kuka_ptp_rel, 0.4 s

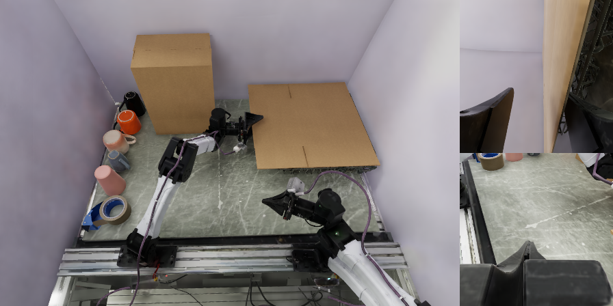R joints 28 24 10 9 -41 -3, 152 -100 175, 36 93 -7, 93 -36 -1, 0. L joints -25 154 110 42 66 91, 530 -98 119, -1 -100 1, 1 -1 -100, 60. Camera -178 9 956, 55 2 -83, 3 -100 0

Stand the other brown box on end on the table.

R: PTP_REL {A1 0.00, A2 0.00, A3 0.00, A4 -0.10, A5 0.00, A6 0.00}
L: PTP_REL {A1 -0.37, A2 0.45, A3 1.10, A4 -0.49, A5 -0.08, A6 0.07}
L: GRIP(59.6)
